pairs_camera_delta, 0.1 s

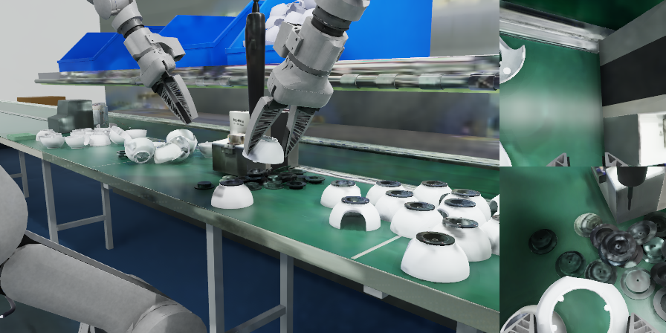R 33 -35 799, -34 71 61, 89 3 46, 66. L -152 -126 1113, 54 84 3, 58 -35 -74, 23. Camera 224, -1 -98 -20

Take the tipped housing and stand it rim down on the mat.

R: position x=+21 y=+12 z=-12 rotation rx=-2.4 ry=-3.6 rz=-7.2 grip=-5 | L: position x=+11 y=+8 z=+17 rotation rx=+8.2 ry=+1.0 rz=+4.5 grip=+1
